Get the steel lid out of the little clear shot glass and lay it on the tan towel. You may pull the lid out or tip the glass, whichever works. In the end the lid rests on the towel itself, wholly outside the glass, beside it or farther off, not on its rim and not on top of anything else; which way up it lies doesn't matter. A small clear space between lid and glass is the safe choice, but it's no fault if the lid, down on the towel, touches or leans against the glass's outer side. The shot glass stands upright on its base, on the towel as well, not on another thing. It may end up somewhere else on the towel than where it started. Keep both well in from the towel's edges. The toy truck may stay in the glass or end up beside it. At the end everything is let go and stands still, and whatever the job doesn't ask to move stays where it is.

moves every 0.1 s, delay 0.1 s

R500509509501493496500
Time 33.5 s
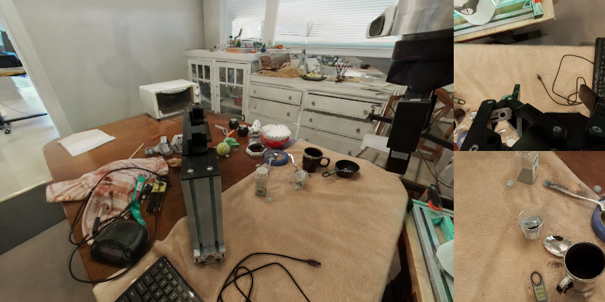C531 R564544310511599491430501429088e673467294

R500519517502486491500
R499528525503480487500
R497532529503478484500
R495532530502476483500
R492530530502476483500
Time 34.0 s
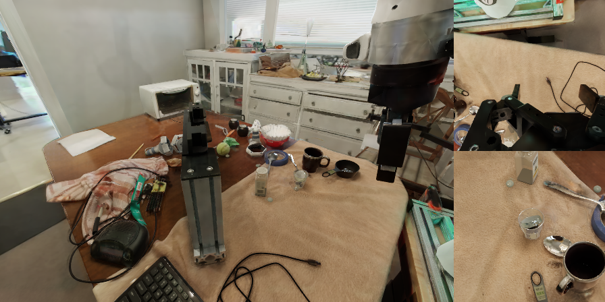C531 R566552317523597497444510418088e666464297

R491529530502475484500
R491528529503475484500
R491527529503475484500
R490527530503476484500
R490527530503476484500
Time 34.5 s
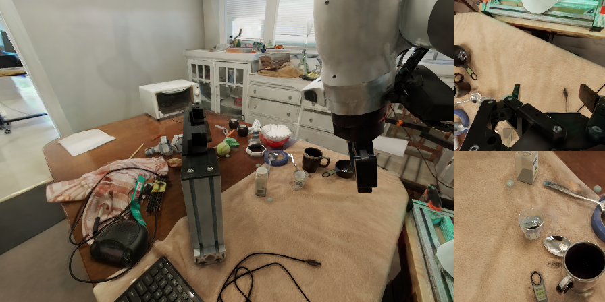C531 R566564328541591510474522406088e649461305

R490527531502476484500
R490528531502476484500
R490528531502476484500
R490528531502476484500
R489529530502476484500
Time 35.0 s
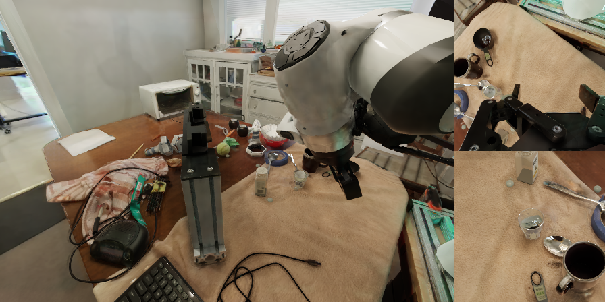C531 R565576339552581528507528404088e634462312

R489529530502476485500
R488529530502476485500
R488530530502476485500
R488530529502476485500
R488531528502476485500
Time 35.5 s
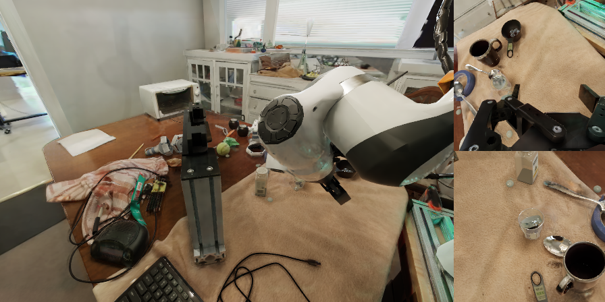C531 R565587350556568547540527412088e620466318

R488531528502476485500
R488531528502476485500
R489531528502476485500
R490531529502476485500
R491532529502476485500
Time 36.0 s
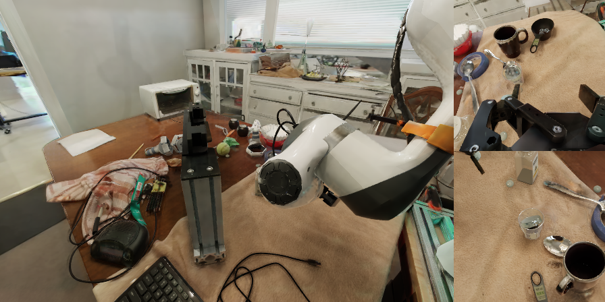C531 R563598361551556565568520430088e609472323

R493523521501483489500
R494521519501484490500
R493518518501485491500
R493516518501484491500
R495512513501488493500
